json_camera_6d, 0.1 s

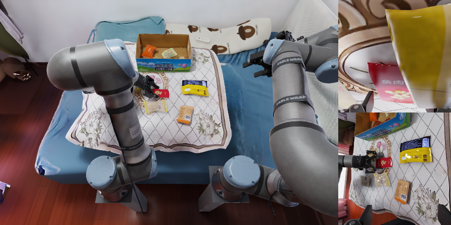R 335 -176 811, -63 20 75, 76 34 56, 88. L -69 -123 1161, 71 39 59, -1 -83 56, 70. Camera 931, -2 -53 -85
{"right": {"position": [0.335, -0.176, 0.811], "rotation": [0.143, -0.920, 0.365, 0.760, 0.338, 0.556], "gripper": 0.088}, "left": {"position": [-0.069, -0.123, 1.161], "rotation": [-0.707, 0.400, 0.584, -0.010, -0.831, 0.556], "gripper": 0.070}}

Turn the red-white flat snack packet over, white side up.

{"right": {"position": [0.335, -0.176, 0.811], "rotation": [0.143, -0.921, 0.364, 0.760, 0.337, 0.556], "gripper": 0.087}, "left": {"position": [-0.069, -0.122, 1.163], "rotation": [-0.706, 0.400, 0.584, -0.010, -0.831, 0.557], "gripper": 0.071}}
